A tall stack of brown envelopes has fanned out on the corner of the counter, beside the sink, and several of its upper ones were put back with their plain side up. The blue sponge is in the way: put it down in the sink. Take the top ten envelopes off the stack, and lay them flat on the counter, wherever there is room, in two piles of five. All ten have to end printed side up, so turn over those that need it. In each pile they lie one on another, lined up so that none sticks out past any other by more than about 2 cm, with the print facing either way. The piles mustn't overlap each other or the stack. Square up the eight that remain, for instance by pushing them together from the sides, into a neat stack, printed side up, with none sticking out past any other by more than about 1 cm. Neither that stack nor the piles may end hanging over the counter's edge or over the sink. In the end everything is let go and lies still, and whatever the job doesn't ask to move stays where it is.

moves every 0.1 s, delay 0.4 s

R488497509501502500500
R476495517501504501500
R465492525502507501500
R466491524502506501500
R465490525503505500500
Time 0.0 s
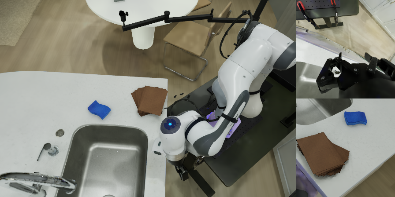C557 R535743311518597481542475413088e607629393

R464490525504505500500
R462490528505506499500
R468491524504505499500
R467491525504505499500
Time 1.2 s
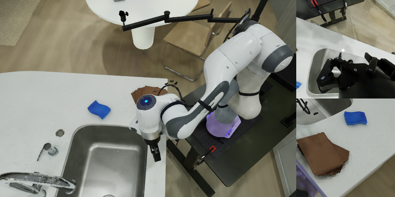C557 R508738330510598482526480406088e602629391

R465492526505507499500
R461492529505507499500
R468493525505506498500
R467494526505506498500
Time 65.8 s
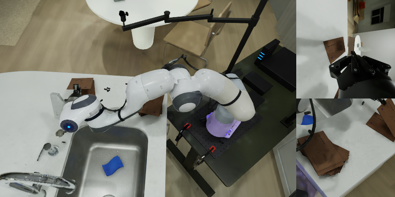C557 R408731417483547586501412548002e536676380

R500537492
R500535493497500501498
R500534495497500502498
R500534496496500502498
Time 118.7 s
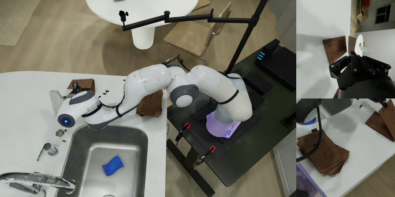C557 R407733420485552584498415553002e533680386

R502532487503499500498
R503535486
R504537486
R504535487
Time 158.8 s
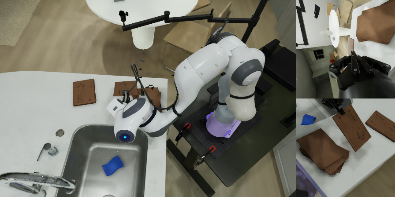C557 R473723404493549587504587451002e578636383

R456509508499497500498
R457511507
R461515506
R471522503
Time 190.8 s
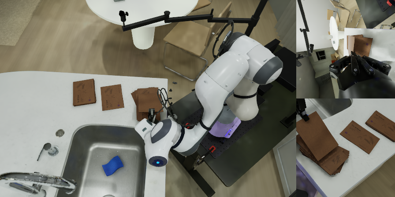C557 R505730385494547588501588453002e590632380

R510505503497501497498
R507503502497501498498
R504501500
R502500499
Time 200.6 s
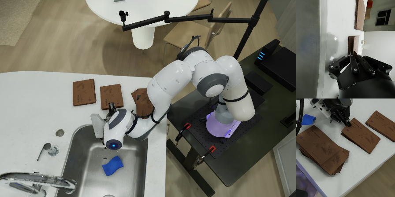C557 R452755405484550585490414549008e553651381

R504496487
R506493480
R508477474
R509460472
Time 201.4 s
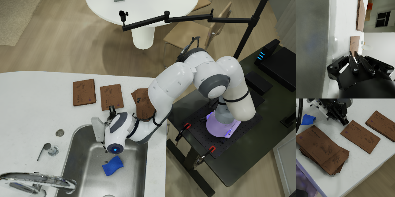C557 R453754399483550585489414549016e555651379

R503500505488542564500
R502500504491532549500
R502500502491532550500
R501500501490535555500
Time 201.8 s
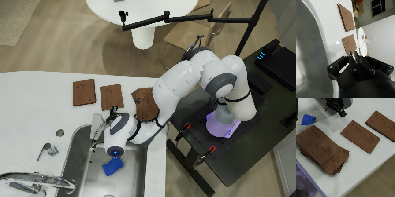C557 R454746394482550585530421553016e558648378

R501500500488539563500
R500501500487541566500
R500501500487541566500
R499501500490531550500
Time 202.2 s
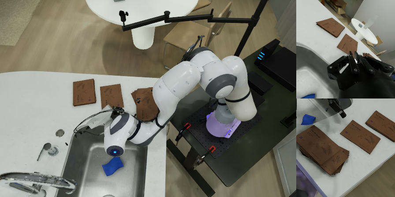C557 R454746395483549585580457541016e558648377

R510497509489525534500
R521493517486522523500
R520492517488516515500
R527488522487516513495
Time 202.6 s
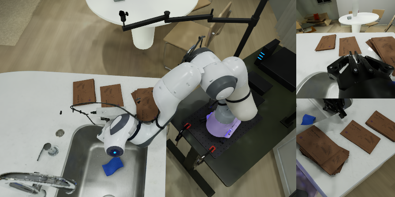C557 R455746395484549586598517509016e559648376

R533487524485516512495
R528491519488513510500
R531491522487514510500
R534491523486516511500
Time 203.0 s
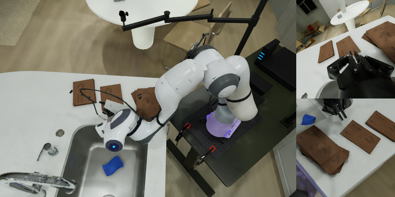C557 R458745398489554583591539487015e562645378

R537493526483519512493
R538492529482520513493
R537493530482521513493
R536495530482521513500
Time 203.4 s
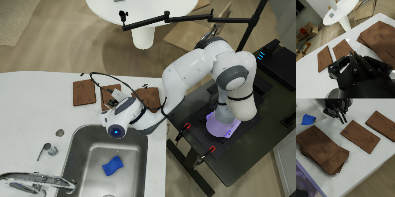C557 R466742404494563578585544471011e570640382

R534498528482521512500
R532500528482522511500
R529502527482522511500
R527503527482522511500
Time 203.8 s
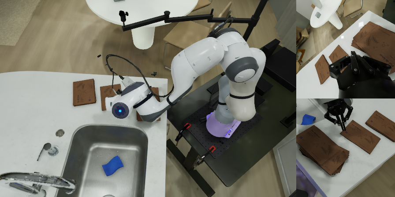C557 R475741413500575567573545449003e579635388

R525504527482522511498
R525505527482522510498
R524505527482522509498
R522505526482521509498
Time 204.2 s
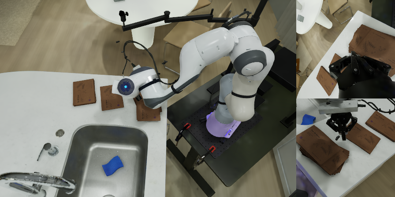C557 R485741422505587550555539426002e589631393

R520504525483519508498
R517503522485516508498
R514502519487514506498
R509500512492510505498
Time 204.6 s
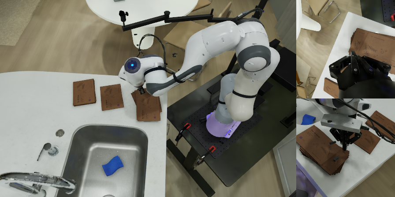C557 R491744430506594534536530412002e595630395

R507499509493508504498
R505499507494507504498
R505499508494507503498
R505499510494506503498
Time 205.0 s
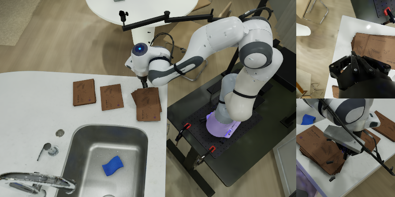C557 R497746437504598519520518404002e599630398

R505499511494506503498
R505498511494506503498
R505498510495506503498
R503497507496504502498
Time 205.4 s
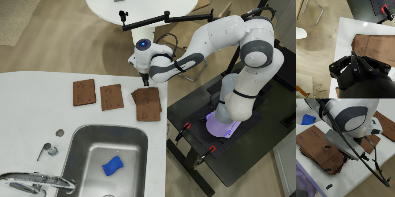C557 R498747438502599514513513402002e600630398

R501497505498503502498
R499496503
R499496502
R499496502
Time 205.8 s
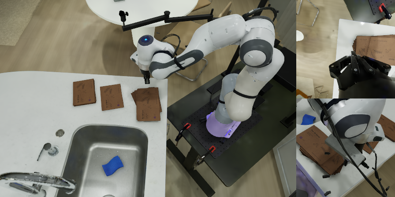C557 R500747441501600509508509401002e601630399

R499496502
R499496503
R499497502
R499498501
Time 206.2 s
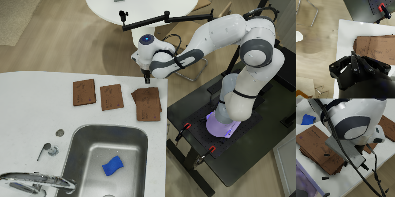C557 R500748441501600508507508401002e601630399

hold
hold
hold
R500509488
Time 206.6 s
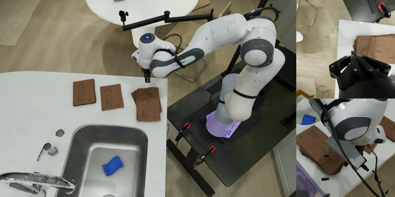C557 R500747442500600507505507400002e602630399

R501517476
R501518475
R502521482
R501522491
R500518492
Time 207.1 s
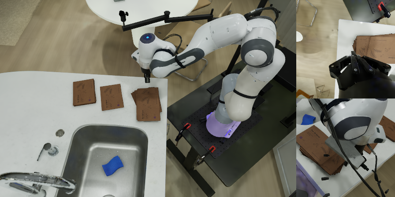C557 R500747440500600507506507400002e602630399

R499514489
R499510484
R498507479
R499504473
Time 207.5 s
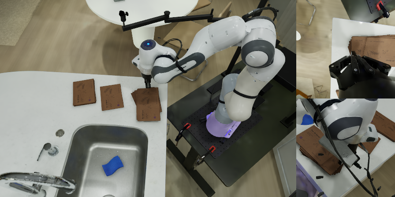C557 R501752435499600507507507401002e601630398

R501503469
R502501467
R504499466
R506497466
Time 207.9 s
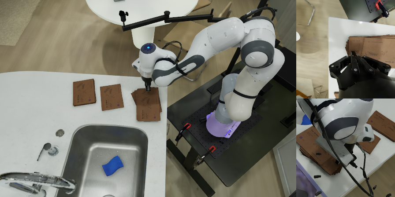C557 R501754432500600507507507400002e601630398

R507497466
R507486468503502500498
R507476469506502500498
R507478466513501500514
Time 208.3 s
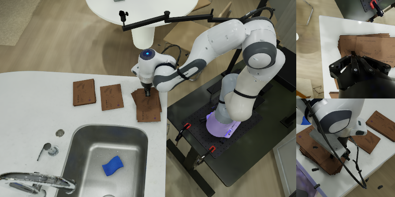C557 R501754423500600507507507400002e602629397

R508483463520501500505
R508491460525501500507
R508496459527502500500
R507498461528502501509
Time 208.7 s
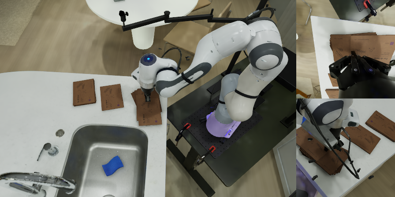C557 R500751413499600509506509401003e605629395

R505498464529502501505
R501499465529502501509
R497498464529502501505
R492498462529502502510
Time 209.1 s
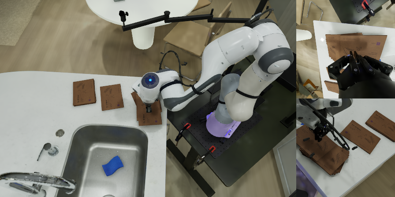C557 R502748398498595532507532406013e608629391

R490499461529502502505
R488500472521501502500
R487501474520501502504
R487500478519502502500
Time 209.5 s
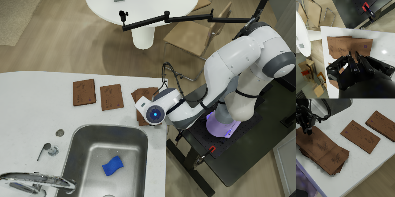C557 R505747388497585553506553416022e604629387

R488498478519502502500
R488499481515501502500
R489499482513500503505
R489499486512500503505
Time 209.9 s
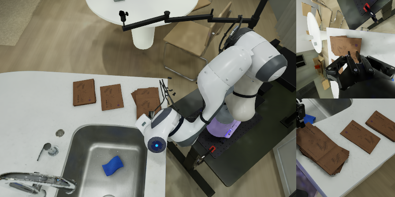C557 R506747378497572569506569428029e594631382

R490497487512500503500
R490497487511500503500
R490498488511500503500
R490498488511500503500
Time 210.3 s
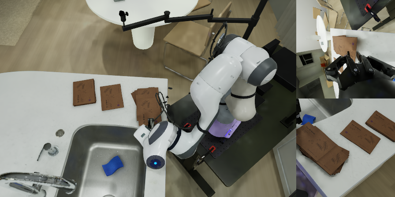C557 R505747373497563577506577437034e585634379

R491498488510500503500
R491499489509500503500
R491498492508500503500
R491498495507500503500
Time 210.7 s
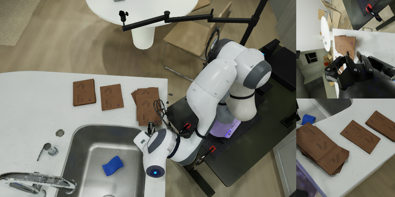C557 R505747370497558582505582442036e580636377

R491498497505500504500
R491498498505499504500
R491497499505499504500
R493498498504499503500
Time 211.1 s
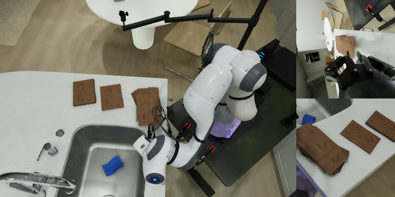C557 R505747367498554584506584446036e576638375

R496500498
R497500499
hold
R499499502
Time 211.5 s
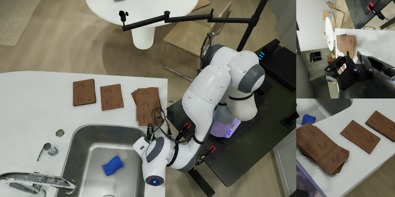C557 R504747367496551586504586449036e575638374

R500499502
hold
hold
hold
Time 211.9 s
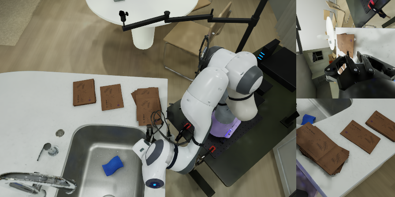C557 R503747366495550587503587450036e573639373

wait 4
R504511509
R507522517
R508527523
R507528525499498500500
R504520523
R501512521
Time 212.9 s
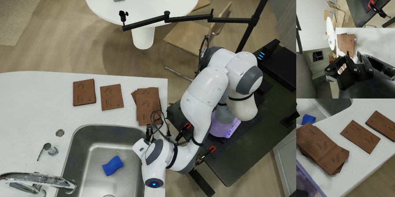C557 R503747367496549587503587451036e573639373

R499506520
R498502519497499502500
R499500514497499502500
R500500510497499502500
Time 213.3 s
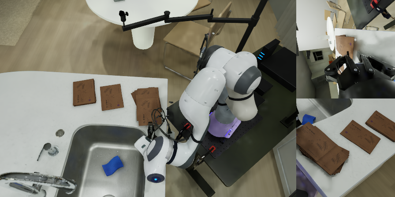C557 R505753374496548588505588452036e573639374

R501499504498499501476
R501500501498499501476
R501498499498499501467
R501495498498499500477
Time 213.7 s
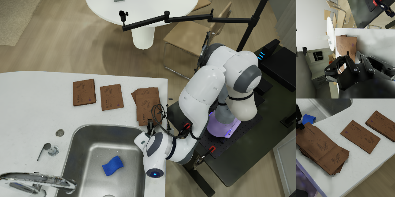C557 R504754378496548587504588452036e574639375

R501483500498499500486
R501471501498499500492
R502455505498499500492
R504444508498499499493
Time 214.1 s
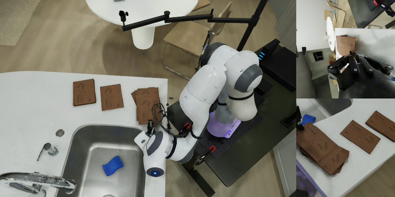C557 R504753379496548587503587452011e575638376

R506436512498500499494
R508432515497501499500
R509453513497501498500
R510473510497501498500
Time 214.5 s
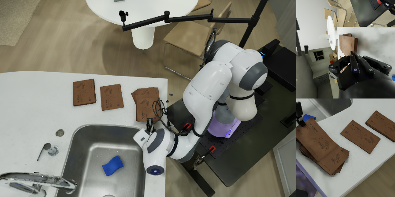C557 R503745379494548588503588452005e579636377

R510492506498501498500
R510503504499502497498
R509506503499502497498
R507505502498502497498
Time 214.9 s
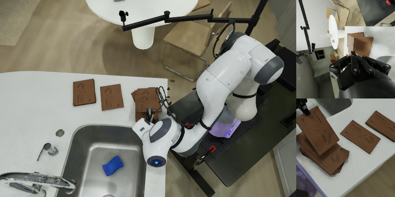C557 R502727382492548587502587452002e591632380

R505503501
R503501500
hold
hold
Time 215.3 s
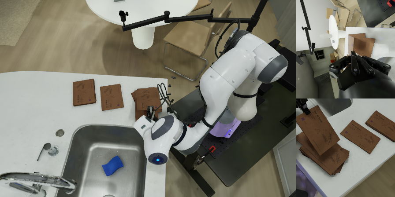C557 R503725383493549587503587451002e594631381

R499499498
hold
hold
hold
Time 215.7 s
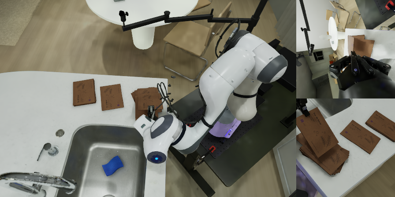C557 R504726384495550587504587450002e594631381

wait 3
R486501506500499500498
R472501512500498501498
R459500518500496501498
R462500516501497501498
R458502517502496500498
R455504517502496500498
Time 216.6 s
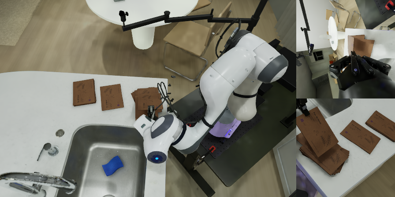C557 R504726384495551586504586450002e594631381

R448505519502495500498
R458505515502496500498
R456505516502497500498
R453505516503496500498
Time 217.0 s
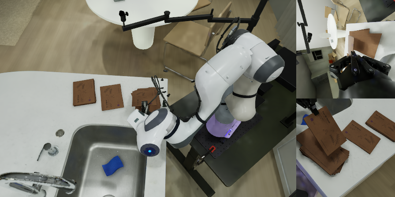C557 R495725389493552585504586448002e591631382

R447504518503495501498
R457505515502496500498
R456506516502496500498
R453506517502496500498
